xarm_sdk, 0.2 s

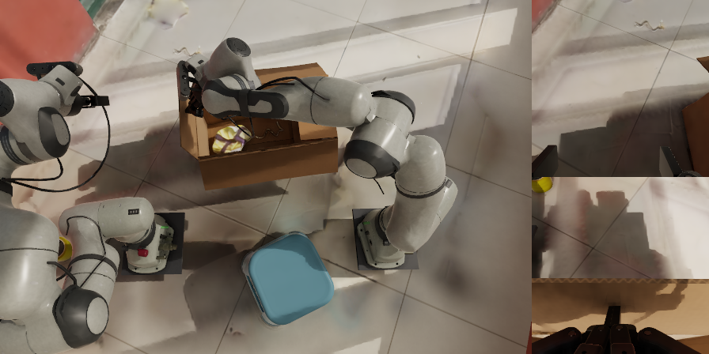R 387 255 369, -6 58 -81, 100 10 0, 0. L 349 514 499, 50 -1 -87, 2 -100 2, 88. Camera -149 -8 1335, 29 0 -96, -2 -100 -1
right.set_servo_cartesian([387.2, 255.1, 368.5, -179.7, -35.9, 95.5])
right.set_gripper_position(0)
left.set_servo_cartesian([348.8, 514.3, 499.1, 178.8, -29.8, 1.7])
left.set_gripper_position(849)

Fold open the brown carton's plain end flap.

right.set_servo_cartesian([387.4, 254.9, 368.3, -179.7, -35.8, 95.5])
